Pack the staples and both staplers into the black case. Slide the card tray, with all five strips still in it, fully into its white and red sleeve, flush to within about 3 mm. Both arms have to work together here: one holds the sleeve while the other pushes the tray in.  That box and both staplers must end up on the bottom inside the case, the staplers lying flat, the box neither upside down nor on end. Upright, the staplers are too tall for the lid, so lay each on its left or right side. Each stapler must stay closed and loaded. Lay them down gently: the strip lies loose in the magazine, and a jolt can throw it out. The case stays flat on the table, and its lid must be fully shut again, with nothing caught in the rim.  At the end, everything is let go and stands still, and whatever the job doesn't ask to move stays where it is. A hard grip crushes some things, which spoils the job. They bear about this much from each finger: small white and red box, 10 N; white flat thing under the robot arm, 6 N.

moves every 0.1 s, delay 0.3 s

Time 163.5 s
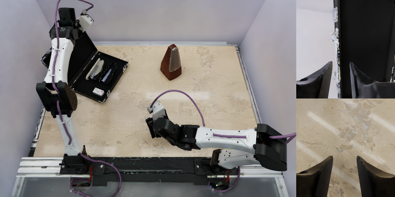C561 R503713337454557568583500556046 L398674433467561572563571469032

L500493500504500500500
L500492500503500500500
L501493499
L501493499
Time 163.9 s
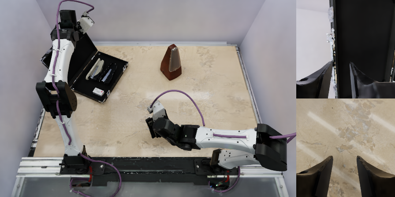C561 R503713337454557568583500556046 L398676434467560573563571470032

L500493499
L500494499
L500497499
hold
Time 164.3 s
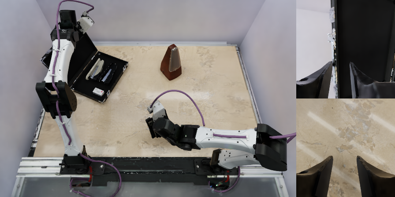C561 R503713337454557568583500556046 L398675433467559573563572471032

L500505500
L500505500
L500504500
L500503500
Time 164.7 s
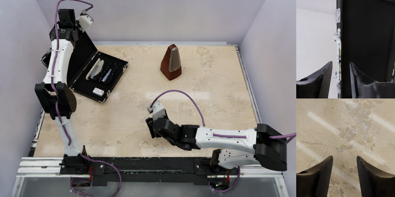C561 R503713337454557568583500556046 L398673433467558574563572472032

L500503501
L500502501
L500503501
L500502501
L497504502
L495505503
L496505503
L493506504
L491507505
L491507505
L490508506
L490510508
L492510508
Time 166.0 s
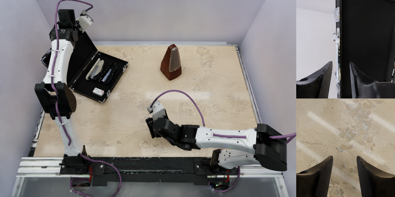C561 R503713337454557568583500556046 L397673433466558574563572472032

L494510508500501500495
L495510508499502500495
L497510507499502500494
L497511506498502500494
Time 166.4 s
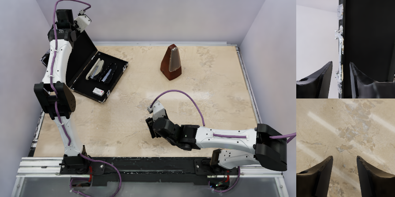C561 R503713337454557568583500556046 L395673433465558574564572473031

L497511506498502500495
L497511505498501500494
L498507504499501500494
L499501502500501500494
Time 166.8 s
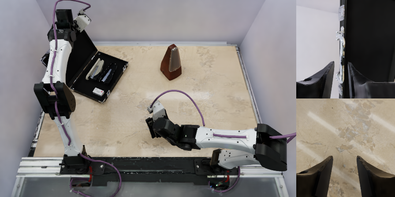C561 R503713337454557568583500556046 L395674434466558574563572473023

L500497501501501500494
L500496500501500500494
L500496500501500500495
L500497499501499500495
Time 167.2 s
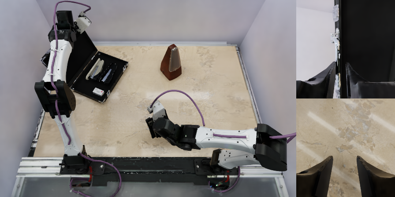C561 R503713337454557568583500556046 L395677435467559574563572471016

L500497499501499500495
L500497499501500500495
L501498499500500500495
L501498499500500500495
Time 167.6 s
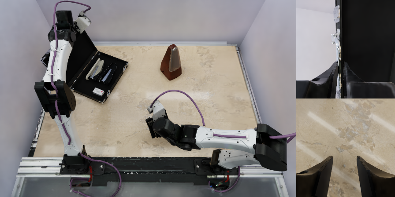C561 R503713337454557568583500556046 L394676435467558574563572471008

L501499498500500500495
L501498499500500500507
L501499499
L501498499
L501498499
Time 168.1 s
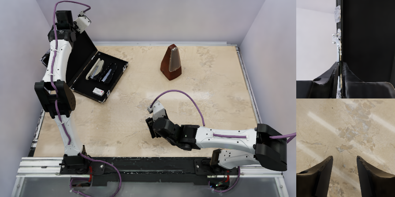C561 R503713337454557568583500556046 L394676435467558574563572471008

L501499499
L501499499
L501499499
L501499499
L501499499
L501499499
L501499499
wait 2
L506498497
L512496495
L522494490
L532491484
L542492480
L547493477
L535497483
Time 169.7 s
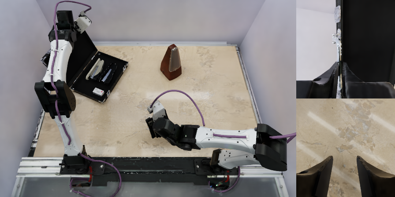C561 R503713337454557568583500556046 L397675434466558574562573472008

L534501483499499497500
L534504483498499495500
L529505486498499495500
L535510484497499493500
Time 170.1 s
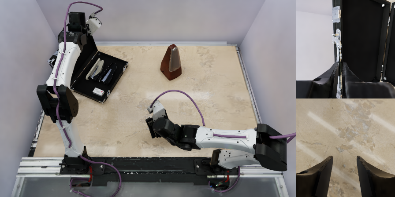C561 R503713337454557568583500556046 L410673428467558574563572471008

L537515483496499491500
L532516485496499491500
L536521484495499489500
L536526483494499487500
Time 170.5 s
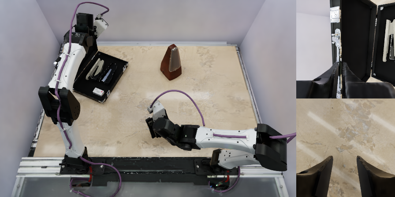C561 R503713337454557568583500556046 L419673424469561573565569470008

L532526486494499488500
L534532485493499487500
L534537485492498486500
L530537487492498488500
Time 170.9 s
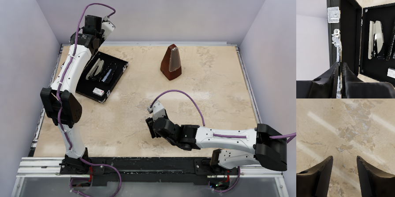C561 R503713337454557568583500556046 L429675420475565572570563468008

L530542487492498487500
L530546487491498487500
L524543491492498489500
L522546492492498490500
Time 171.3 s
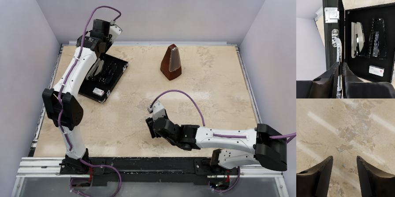C561 R503713337454557568583500556046 L439680415482570569576554465008

L520548493493498490500
L514543495494498493500
L512544497494498493500
L510541498495497493500
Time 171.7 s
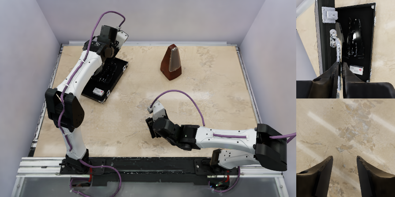C561 R503713337454557568583500556046 L449690410493576565583541461008

L508537499496497494500
L510542499496497494500
L511545498495497493500
L509540499496498494500
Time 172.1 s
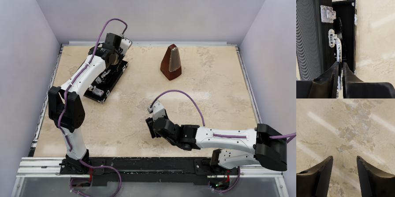C561 R503713337454557568583500556046 L455701407501580560586530458008

L511544499495498493500
L513548498494499491500
L511543498494499492500
L511545498494499492500
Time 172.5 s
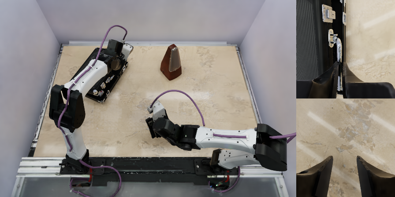C561 R503713337454557568583500556046 L457709406506581558588523459008

L511542498495499491500
L511537498495499492500
L511536499496499493500
L511532499496499494500
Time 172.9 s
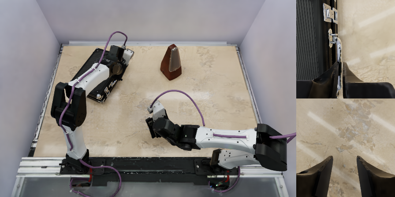C561 R503713337454557568583500556046 L459719405510583555589518458008

L509527499497499495500
L509530499497499495500
L508533499497499495500
L508534499497499496500
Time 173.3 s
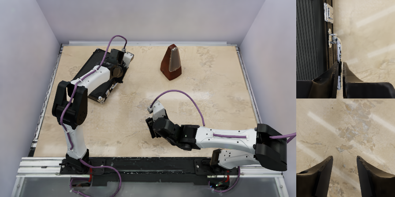C561 R503713337454557568583500556046 L459723405511583555590515458008

L506535499496499497500
L504536499496498498500
L503537499496498499500
L503538499496498499500
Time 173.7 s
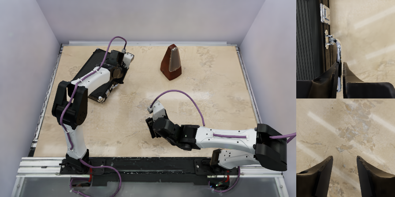C561 R503713337454557568583500556046 L461724405514582555590513458008

L501537499496498500500
L499534499496499500500
L499530499496499501500
L499530499496499501500
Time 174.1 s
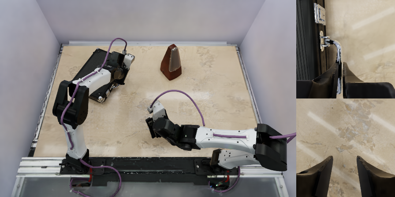C561 R503713337454557568583500556046 L462727405516582555590511458008

L499529499496499501500
L499529499496499501500
L499529499496499501500
L498527499496499501500
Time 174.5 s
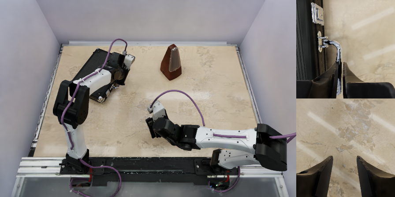C561 R503713337454557568583500556046 L462727405516582555590511458008

L497518498497499502500
L497506497
L500500496
L500500496
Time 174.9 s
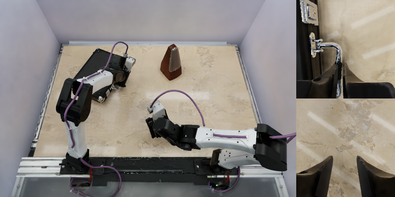C561 R503713337454557568583500556046 L462735406514583554591511459008

L500499496
L500500496
L500500496
L500500496
L500500496
L500500496
L500500496
L500500496
L500499497499500500523
L500499497499500500523
L500498500500500500518
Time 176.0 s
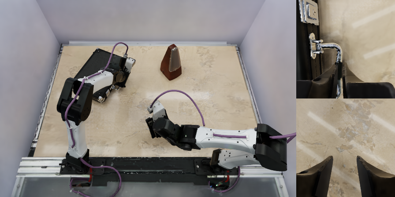C561 R503713337454557568583500556046 L462735406514583554591511459008

L501498501
L501498502
L501498501
L501498501
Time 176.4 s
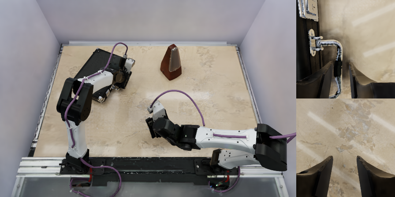C561 R503713337454557568583500556046 L461735405513584552591511459030

L501489500
L501481499501500500500
L501472498502500501500
L500463501504500502500
L501455506507500502500
L503447512509500502500
L504452516511499501500
L503462517510499501500
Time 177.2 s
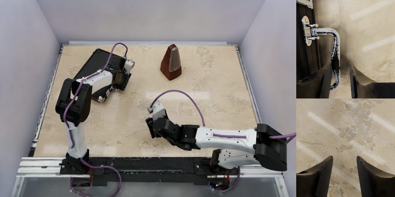C561 R503713337454557568583500556046 L460734399512588546590509458030

L501472515509499501500
L500477515509499501500
L501476517510499501500
L502476519511499501500
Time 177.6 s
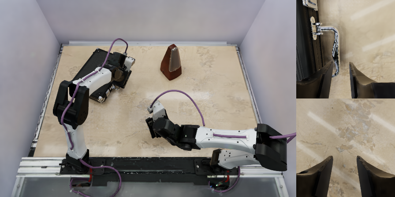C561 R503713337454557568583500556046 L461728399513588546590509457030

L502476518510499500500
L503480516509499500500
L502487511506500499500
L501496506503500500500
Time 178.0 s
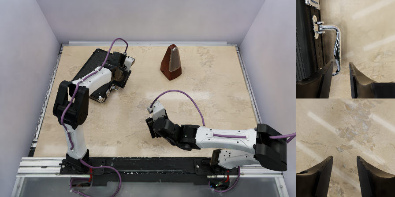C561 R503713337454557568583500556046 L461725400511587549590512458030

L500502501
L500503499
L500504499
L500504499
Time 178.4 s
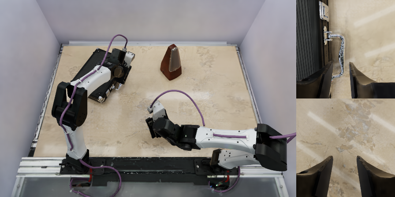C561 R503713337454557568583500556046 L461721404512583554591513460030

L500504499
L500504499
L500504499
L500504499
L500504499
L500504499
L507504494501502504492
L515505490502504507492
L518512488502504507484
L515519488501502505490
L502526491500499504487
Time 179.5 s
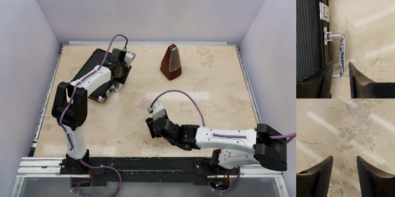C561 R503713337454557568583500556046 L463721403511583555590515459023

L494528495499498503494
L491529498499497502500
L492526498498497502500
L492524498498497502500
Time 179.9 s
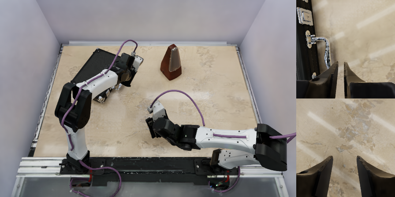C561 R503713337454557568583500556046 L469724401511582557587519455004

L492522498498497502500
L491522497498498502500
L491524496497498502500
L490525495497498502500
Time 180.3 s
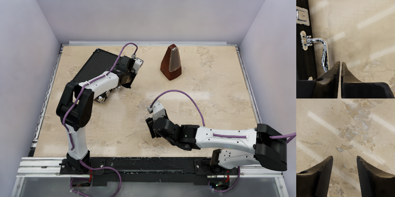C561 R503713337454557568583500556046 L469727401511581557587520455004

L490523496497498502500
L490519495497498502500
L490516496497498502500
L490514496497498502500
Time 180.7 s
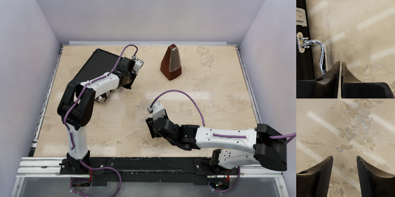C561 R503713337454557568583500556046 L469730401511581557587520455004

L490514495497498502500
L490515495497498502500
L490514495497498502500
L492509497498498502500
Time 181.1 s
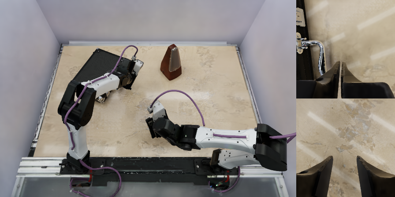C561 R503713337454557568583500556046 L470731402511581558587520455004

L495503499
hold
hold
hold
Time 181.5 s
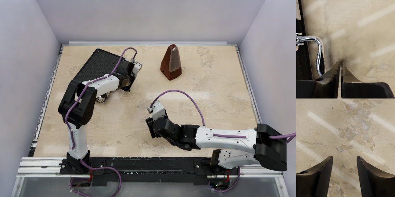C561 R503713337454557568583500556046 L467735400509583555588520456004

L501498500
L501498500
L501498500
L501498500
L501498500
L501498500
L501498500
L495499503
L488499506
L482499509
L479500511
L482500510
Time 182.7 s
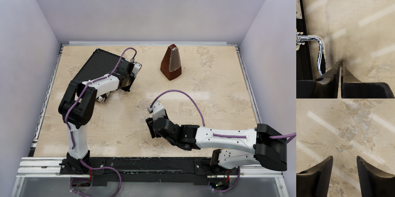C561 R503713337454557568583500556046 L466735401508583556588521457004

L483499510
L487499508
L492500506
L497500504
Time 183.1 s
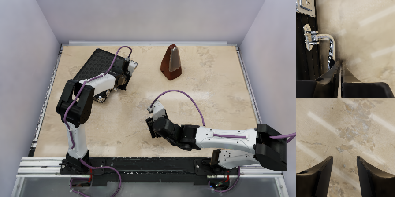C561 R503713337454557568583500556046 L460735403507583556589520458004

L497500504
L503495501
L509489498
L510475489500501500513
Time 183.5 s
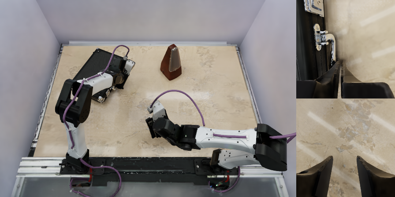C561 R503713337454557568583500556046 L458735404508583555588520458004

L510461480500501500513
L509447473501501500523
L508439470502500499515
L506457476500499499510
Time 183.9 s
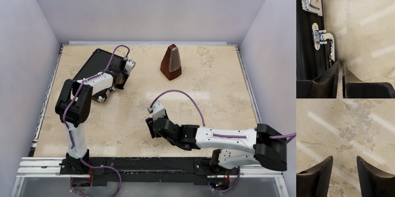C561 R503713337454557568583500556046 L459733402508584554588520456016

L503479482
L501497489496499501500
L501500493496499501500
L502499496
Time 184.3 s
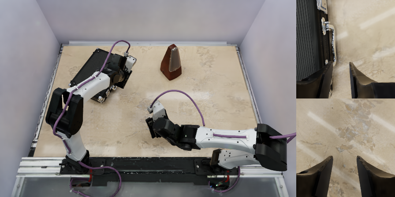C561 R503713337454557568583500556046 L461718396509581558588521457030

L503498497
L504497499
L504496501
L504496503
